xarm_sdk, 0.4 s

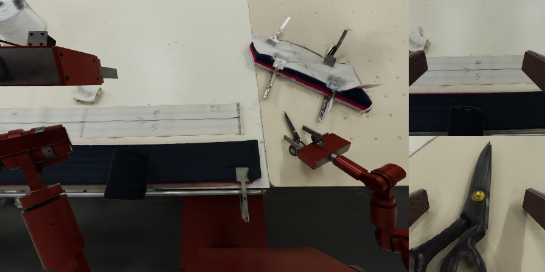R 473 -267 11, 72 37 -59, 46 -89 0, 94. L 463 380 419, 58 0 -81, 1 -100 1, 94. Camera 234 136 716, 30 0 -95, 1 -100 0
right.set_servo_cartesian([472.5, -266.9, 11.4, -179.6, -54.1, 26.7])
right.set_gripper_position(849)
left.set_servo_cartesian([463.0, 380.5, 419.0, 179.2, -35.5, 1.0])
left.set_gripper_position(849)

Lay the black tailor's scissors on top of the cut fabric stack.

right.set_servo_cartesian([473.1, -267.0, 7.1, -179.7, -53.6, 27.0])
left.set_servo_cartesian([463.1, 380.4, 419.0, 179.1, -35.4, 1.0])
